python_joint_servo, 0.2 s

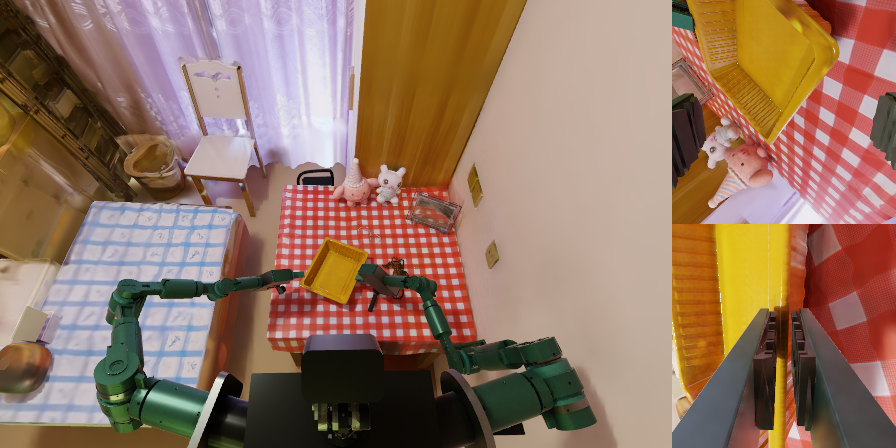R joints -80 93 96 -73 35 54 23, 505 -91 71, 40 58 -71, -30 -65 -70, 8. L joints 27 49 24 -82 33 7 4, 486 168 130, 39 -65 -65, 5 72 -69, 80. Camera -95 8 1383, 55 -1 -83, -2 -100 0
right.servo_j([-1.401, 1.627, 1.672, -1.268, 0.605, 0.937, 0.401])
right.gripper.move(0.008)
left.servo_j([0.466, 0.860, 0.415, -1.439, 0.576, 0.128, 0.069])
left.gripper.move(0.080)

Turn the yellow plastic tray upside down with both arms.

right.servo_j([-1.337, 1.568, 1.655, -1.172, 0.717, 0.989, 0.273])
right.gripper.move(0.003)
left.servo_j([0.476, 0.867, 0.399, -1.418, 0.583, 0.118, 0.072])
